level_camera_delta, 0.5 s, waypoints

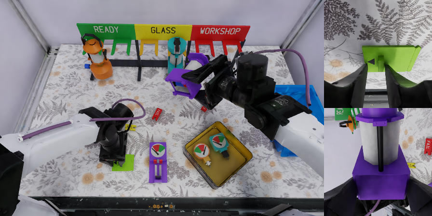R 88 463 348, -52 45 72, 43 87 -24, 68. L -154 691 182, 1 100 1, 100 -1 0, 30. Camera 708, 0 87 50, 100 -1 0

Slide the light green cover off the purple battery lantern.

R500500500500500500460 L503460502504507500499
